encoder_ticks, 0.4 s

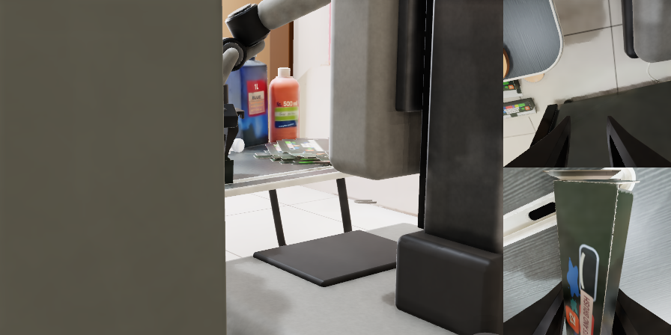R joints -57 17 -77 -68 -36 -20 -62, 454 -21 29, 0 -1 -100, 34 94 -1, 32. L joints -85 65 -101 -125 8 36 -48, 303 191 158, 0 -1 -100, -99 17 0, 30. Camera -611 626 247, 81 -56 -18, -57 -82 0
1405,2239,1173,1278,1638,1817,1346,32,1083,2789,898,628,2144,2461,1498,30

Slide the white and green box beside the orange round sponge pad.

1399,2241,1175,1271,1644,1818,1340,32,1083,2789,898,628,2144,2461,1498,30
